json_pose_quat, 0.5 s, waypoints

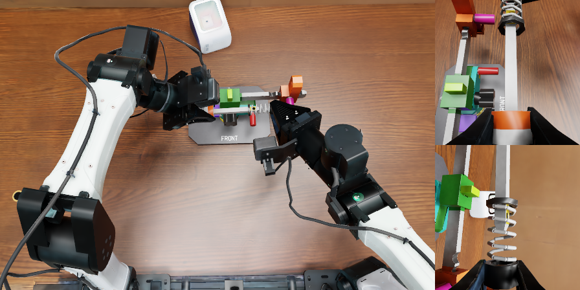R 342 -81 222, 82 49 -29, 27 11 96, 22. L 345 54 209, 0 -76 -65, -100 0 1, 25. Camera 49 44 896, 31 -1 -95, -2 -100 0
{"right": {"position": [0.342, -0.081, 0.222], "rotation": [0.282, 0.411, 0.690, 0.525], "gripper": 0.022}, "left": {"position": [0.345, 0.054, 0.209], "rotation": [0.299, 0.645, -0.639, 0.294], "gripper": 0.025}}

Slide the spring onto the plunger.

{"right": {"position": [0.343, -0.067, 0.221], "rotation": [0.287, 0.416, 0.687, 0.523], "gripper": 0.000}, "left": {"position": [0.344, 0.054, 0.208], "rotation": [0.299, 0.647, -0.638, 0.293], "gripper": 0.000}}
